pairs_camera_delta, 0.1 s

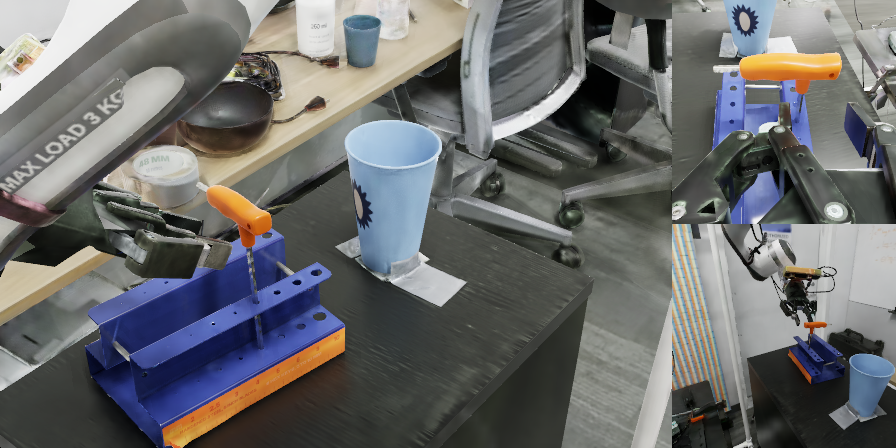R -103 14 772, 70 18 69, 60 37 -71, 44. Camera 614, 0 -82 -57

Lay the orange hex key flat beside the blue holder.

position x=-1 y=-2 z=+6 rotation rx=+1.0 ry=-0.8 rz=-4.9 grip=-1
